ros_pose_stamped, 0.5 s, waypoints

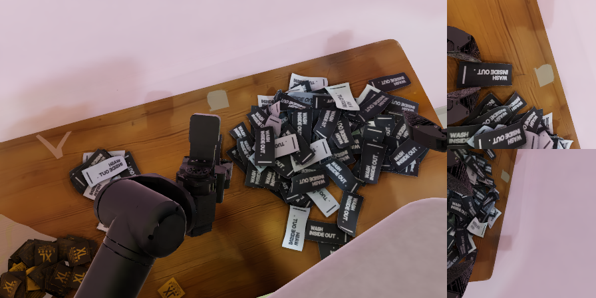R 372 -346 239, 78 20 -60, 25 -97 1, 92. L 439 0 18, 51 -23 -83, -40 -92 0, 38. Camera 154 57 890, 33 -10 -94, -29 -96 0
right_pose: {position: {x: 0.3716, y: -0.3456, z: 0.2387}, orientation: {x: -0.886, y: -0.115, z: -0.446, w: 0.053}}
right_gripper: {position: 0.0924}
left_pose: {position: {x: 0.4393, y: 0.0000, z: 0.0175}, orientation: {x: 0.935, y: -0.197, z: 0.287, w: 0.060}}
left_gripper: {position: 0.0383}

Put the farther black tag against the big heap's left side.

left_pose: {position: {x: 0.4341, y: -0.0111, z: 0.0094}, orientation: {x: 0.933, y: -0.207, z: 0.287, w: 0.064}}
left_gripper: {position: 0.0220}
